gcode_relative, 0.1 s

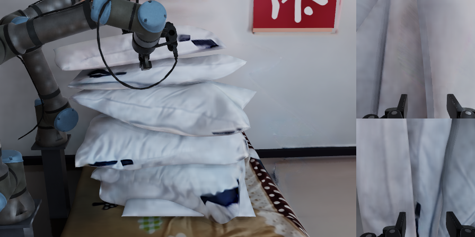R 465 -231 678, -11 83 -54, 18 -52 -84, 53. L 419 193 680, 33 -81 -48, 8 -49 87, 52. Camera 487 -1535 950, 7 93 -35, 100 -8 0

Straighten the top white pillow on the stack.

T1 G91 G1 X0.8 Y2.0 Z-0.5 A1.2 B0.5 C0.6 S53.0
T2 G91 G1 X1.1 Y-1.7 Z0.1 A-1.2 B0.2 C0.0 S52.6
